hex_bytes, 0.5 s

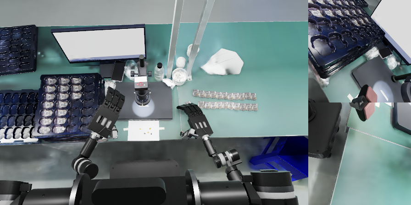R 208 1428 349, -94 24 24, 34 60 73, 117, tips -37 85 166, 68 209 226, 65 237 201, 67 256 169. L -228 1204 356, 67 70 26, 32 4 -95, 118, tips -31 -92 165, 54 -217 211, 51 -244 186, 49 -262 153. Camera 1466, 1 94 34, 100 -1 0

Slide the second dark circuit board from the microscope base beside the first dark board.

8407B98E27FE82481200080080080080080080080080080080080080080080080080080080009A800800800800800800800800800800800800
